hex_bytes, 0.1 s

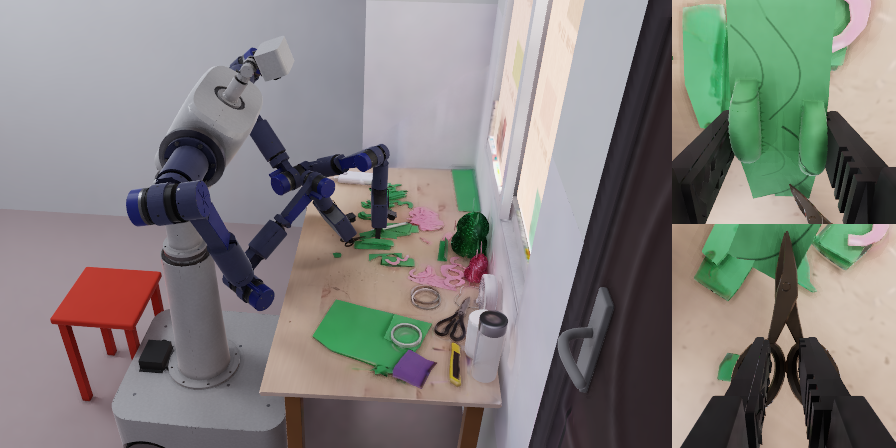R 39 1178 1645, 41 88 22, 47 0 -88, 12. L 133 1176 1679, 0 100 1, -3 1 -100, 34. Camera 1275, 0 56 83, 100 0 0

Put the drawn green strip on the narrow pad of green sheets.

80080080080080D7F5E2C800800800800800800A53
